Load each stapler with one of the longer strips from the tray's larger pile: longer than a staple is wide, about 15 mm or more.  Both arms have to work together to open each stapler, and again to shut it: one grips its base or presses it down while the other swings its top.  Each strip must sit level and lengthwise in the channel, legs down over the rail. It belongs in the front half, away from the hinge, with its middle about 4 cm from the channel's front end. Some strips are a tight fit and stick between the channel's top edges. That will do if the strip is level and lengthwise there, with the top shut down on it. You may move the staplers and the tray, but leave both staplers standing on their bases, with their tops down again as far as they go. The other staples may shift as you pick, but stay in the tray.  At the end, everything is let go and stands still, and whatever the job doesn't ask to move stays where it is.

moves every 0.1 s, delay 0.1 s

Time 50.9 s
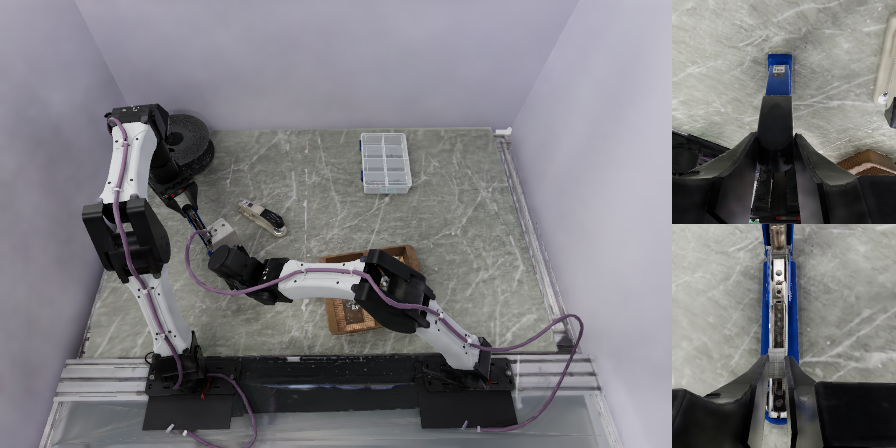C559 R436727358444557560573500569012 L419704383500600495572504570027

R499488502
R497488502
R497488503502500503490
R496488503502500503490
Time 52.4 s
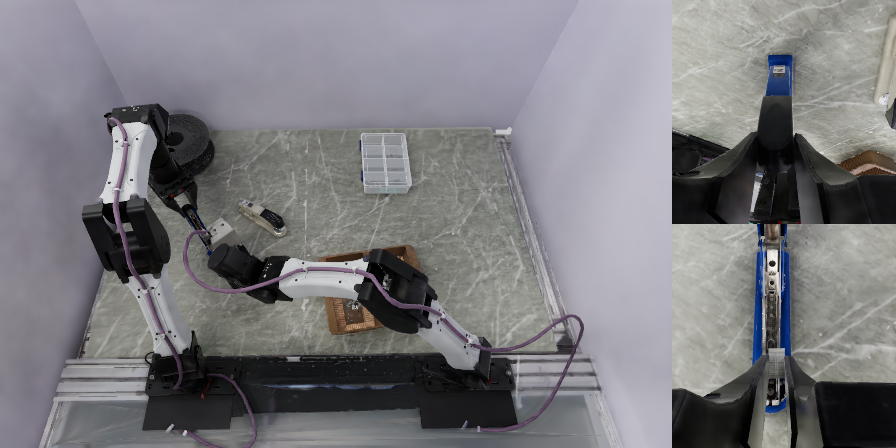C559 R438726358446559559572497569012 L418704383499600495572504570027

R495495501500500504490 L501500499
R495496501500500504490 L502500499
R496497500500500503490
R497498500
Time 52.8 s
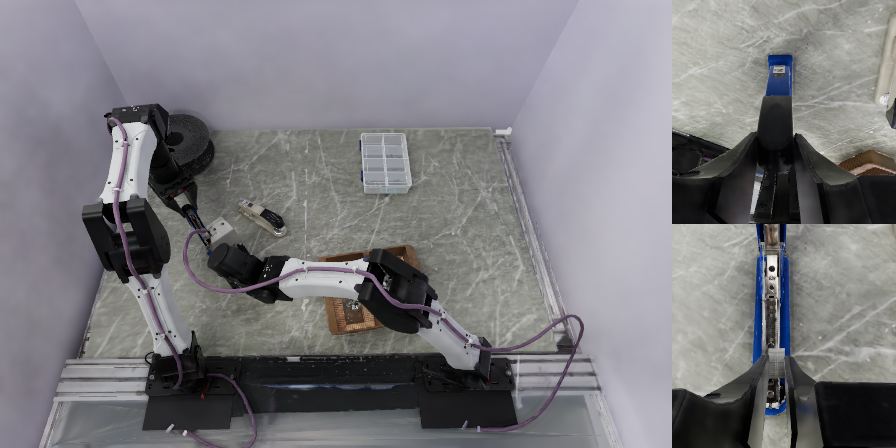C559 R437725358445558560572497569012 L418704383499600495572504569027

R498499499
hold
hold
R500502499
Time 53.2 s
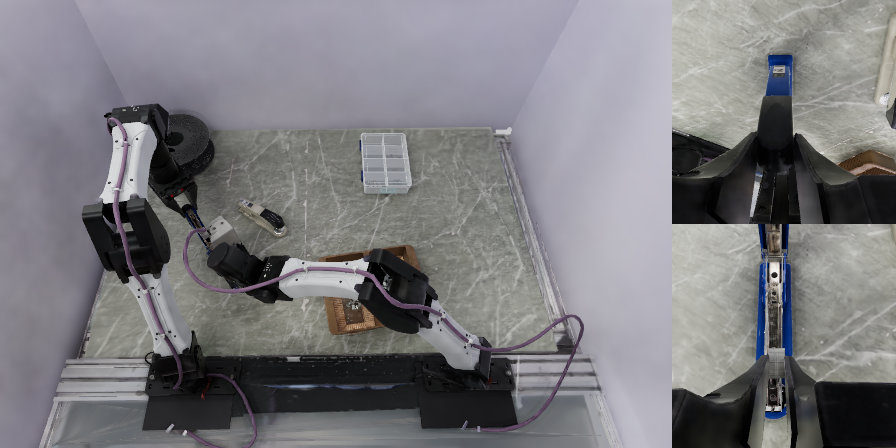C559 R437724359444557560573498569012 L418704383499600495572504569027

R500502499
R500502499
R500502499
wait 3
R499503497
R497504495
R497504495
R497504495
R497504495
R497504495
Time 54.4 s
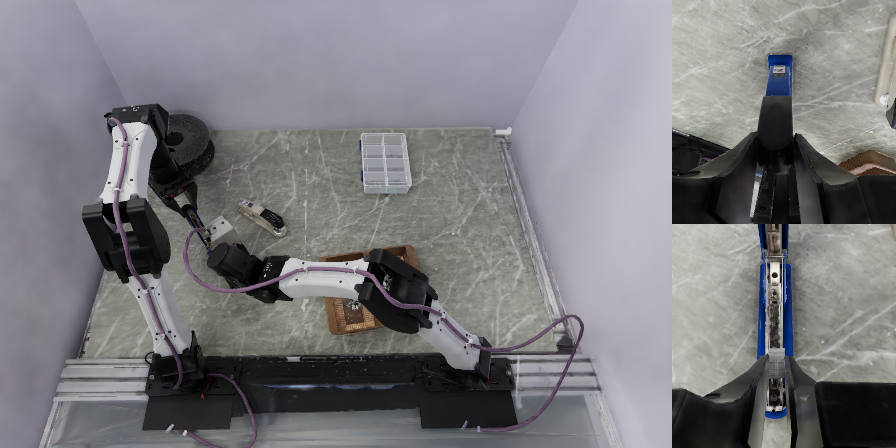C559 R437724359444557560573499568012 L418704383499600495572504569027

R498504497
R499504499
R499504498
R499505498
R500506498
R501507499
